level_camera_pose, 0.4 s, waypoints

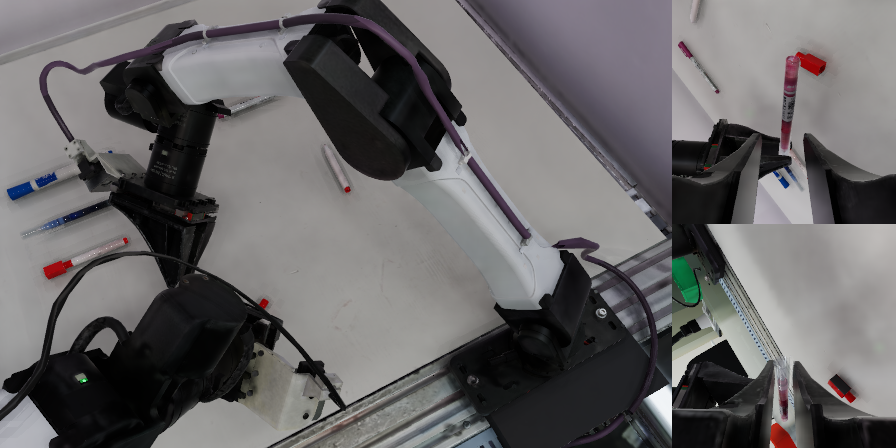R -184 642 311, -31 62 -72, 28 79 55, 14. L -123 616 255, 29 74 61, -28 67 -69, 34. Camera 718, 0 86 50, 100 0 0
R454661328469562428528579555014 L469654314529574561472567431034

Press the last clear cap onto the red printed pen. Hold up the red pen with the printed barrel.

R457660344465575444567562541000 L470654312529576558476564427033
